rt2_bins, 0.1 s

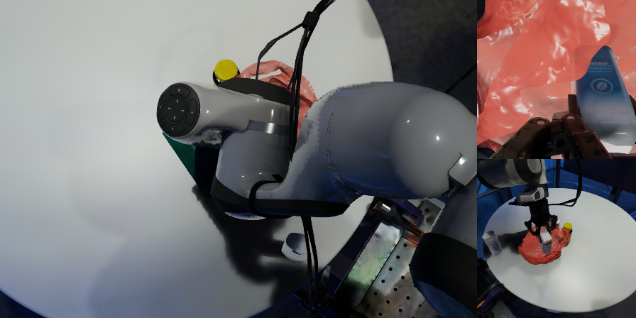R 467 -111 73, -18 -39 -90, 92 -39 -2, 40. Camera 314 199 1184, 14 -21 -97, -83 -56 0

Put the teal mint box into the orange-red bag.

0 128 128 128 128 128 128 255
